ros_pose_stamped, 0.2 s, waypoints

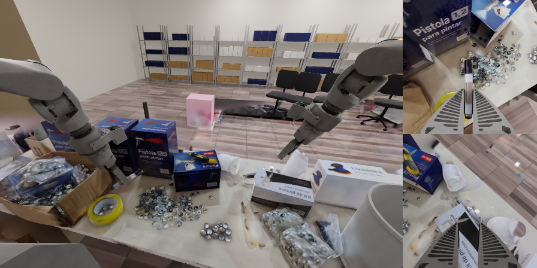R 304 -326 228, 29 18 -94, 54 -84 1, 44. L 218 318 168, 16 -19 -97, -65 -76 3, 17. Base. Camera -229 25 635, 86 -1 -51, 0 -100 1
right_pose: {position: {x: 0.3040, y: -0.3255, z: 0.2279}, orientation: {x: -0.944, y: -0.280, z: -0.168, w: 0.047}}
right_gripper: {position: 0.0442}
left_pose: {position: {x: 0.2179, y: 0.3184, z: 0.1684}, orientation: {x: 0.930, y: -0.345, z: 0.110, w: 0.059}}
left_gripper: {position: 0.0168}
base: {forward: 0.0000, left: 0.0000, turn_left: 0.000}

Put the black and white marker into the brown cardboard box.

right_pose: {position: {x: 0.3040, y: -0.3256, z: 0.2279}, orientation: {x: -0.944, y: -0.280, z: -0.167, w: 0.046}}
right_gripper: {position: 0.0446}
left_pose: {position: {x: 0.2207, y: 0.3363, z: 0.1715}, orientation: {x: 0.928, y: -0.352, z: 0.111, w: 0.055}}
left_gripper: {position: 0.0115}
base: {forward: 0.0000, left: 0.0002, turn_left: 0.000}
